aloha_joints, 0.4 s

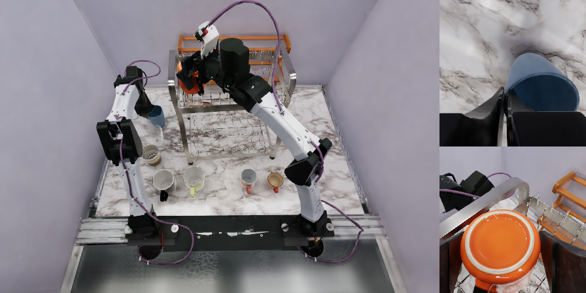R joints 44 122 138 -20 -4 -2, 432 131 416, 67 74 -8, 74 -67 0, 87. L joints 7 131 122 -60 -7 -23, 495 376 94, 33 17 -93, 51 -86 2, 6. Camera -113 42 855, 49 -1 -87, -1 -100 0
[0.126, 2.286, 2.130, -1.053, -0.117, -0.400, 0.07, 0.774, 2.124, 2.417, -0.356, -0.068, -0.030, 0.99]

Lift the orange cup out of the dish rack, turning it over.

[0.131, 2.285, 2.133, -1.054, -0.113, -0.401, 0.00, 0.774, 2.113, 2.400, -0.344, -0.062, -0.030, 1.00]
